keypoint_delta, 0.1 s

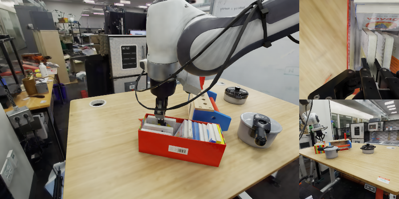R 49 287 421, 5 99 13, -22 14 -97, 13. Camera 392, 1 45 89, 100 -2 0

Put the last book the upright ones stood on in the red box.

R494511491494501488500497513
